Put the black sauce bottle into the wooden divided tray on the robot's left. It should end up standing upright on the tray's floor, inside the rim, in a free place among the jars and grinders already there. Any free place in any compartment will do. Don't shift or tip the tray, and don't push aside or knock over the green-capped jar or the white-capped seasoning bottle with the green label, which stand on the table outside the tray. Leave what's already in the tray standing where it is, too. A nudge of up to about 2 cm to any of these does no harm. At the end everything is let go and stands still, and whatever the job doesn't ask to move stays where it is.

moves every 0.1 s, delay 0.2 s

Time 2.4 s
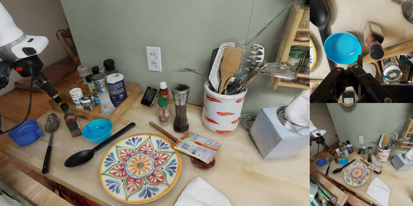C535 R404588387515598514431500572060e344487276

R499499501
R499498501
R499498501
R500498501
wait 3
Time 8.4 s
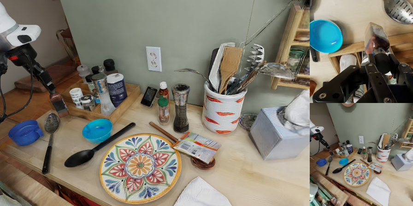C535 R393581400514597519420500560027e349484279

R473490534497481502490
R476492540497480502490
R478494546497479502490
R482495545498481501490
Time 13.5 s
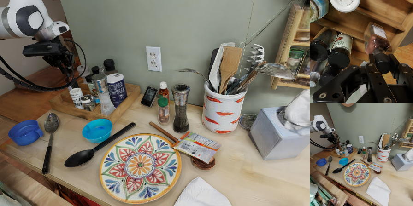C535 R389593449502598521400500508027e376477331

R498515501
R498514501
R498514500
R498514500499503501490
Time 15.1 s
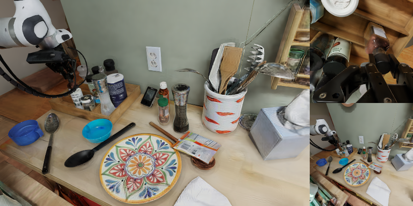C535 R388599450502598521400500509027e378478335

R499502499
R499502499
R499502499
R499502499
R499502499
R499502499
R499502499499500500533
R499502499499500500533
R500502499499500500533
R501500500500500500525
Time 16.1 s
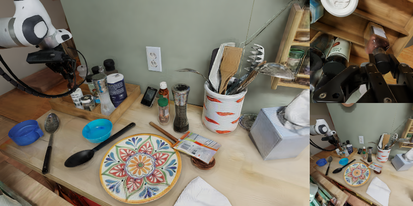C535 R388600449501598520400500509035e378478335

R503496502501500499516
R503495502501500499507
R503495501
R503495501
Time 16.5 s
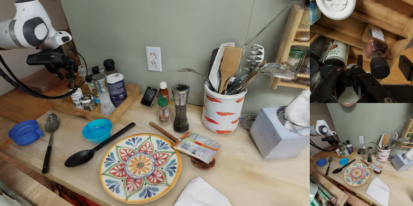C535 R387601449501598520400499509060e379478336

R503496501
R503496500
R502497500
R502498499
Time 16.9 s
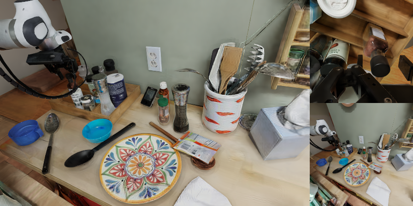C535 R388600450502598520400500509060e379478336

hold
R500489496
R500477494
R499461491499500500528
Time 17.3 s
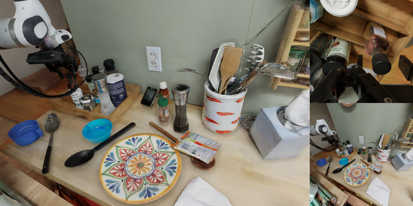C535 R388599450502598521400500509060e378478334

R498449489498500501528
R496445488498500501526
R495445488499499502517
R495463490499498502508
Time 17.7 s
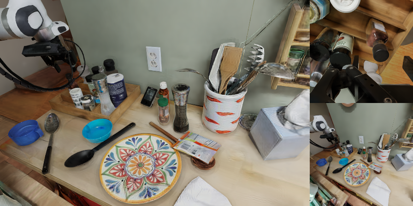C535 R389587449504598521401502511080e375476328

R495481492498497503500
R495495494498497503500
R495502497497497503500
R495504497498497503500
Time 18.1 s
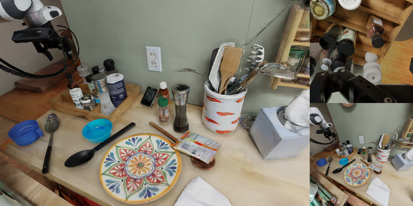C535 R389577447505597522401502512088e371475322

R495503498498497503500
R495503499498497503500
R497502500499498502500
R498501501
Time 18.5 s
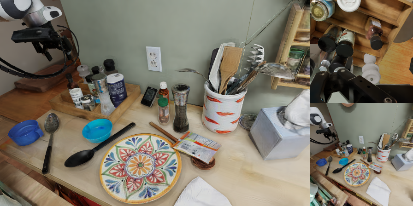C535 R388577446503598521401501510088e371475321

R499500502
R499500502
hold
hold
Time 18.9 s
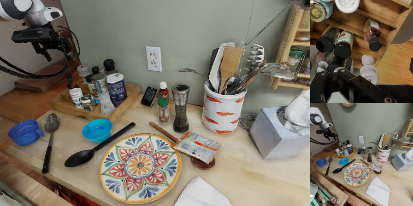C535 R388578446502598520400500509088e372475322

hold
hold
hold
hold
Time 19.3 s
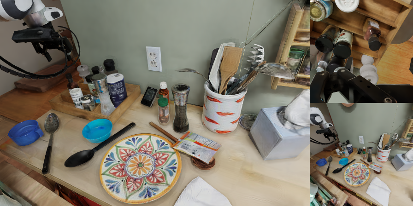C535 R388578446502598520400500509088e372475322

hold
hold
hold
hold
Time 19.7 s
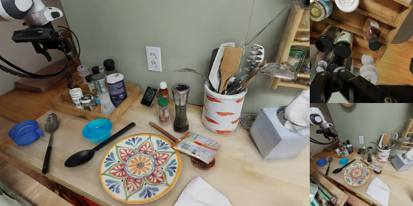C535 R388578446502598520400500509088e372475322

hold
hold
hold
hold
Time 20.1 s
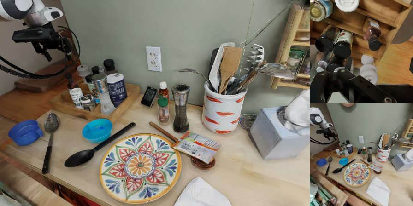C535 R388578446502598520400500509088e372475322

hold
hold
hold
hold
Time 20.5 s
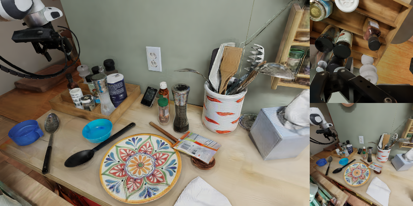C535 R388578446502598520400500509088e372475322

done
